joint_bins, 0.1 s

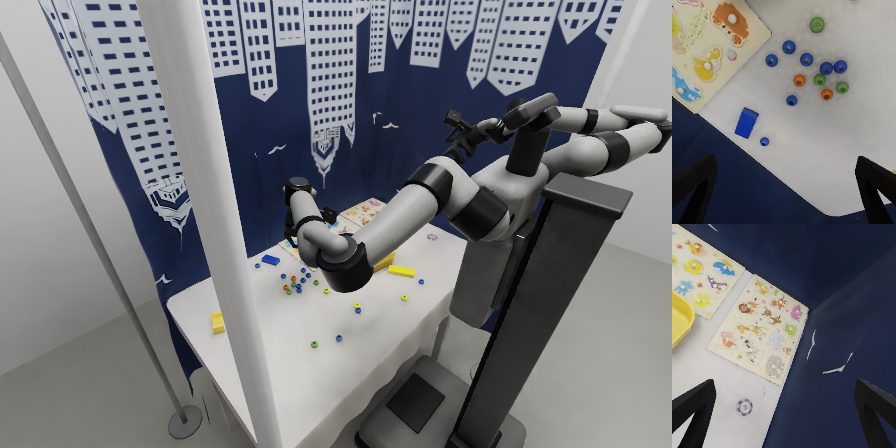R joints -139 108 -116 -142 79 48 11, 274 -247 391, 79 -1 -61, 30 -86 41, 89. L joints -27 69 -21 -122 -27 -16 -80, 470 231 198, 21 -3 -98, -67 72 -16, 89. Camera -187 735 772, 59 -60 -55, -72 -70 0

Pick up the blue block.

128 128 128 128 128 128 128 253 121 128 116 131 126 131 127 252
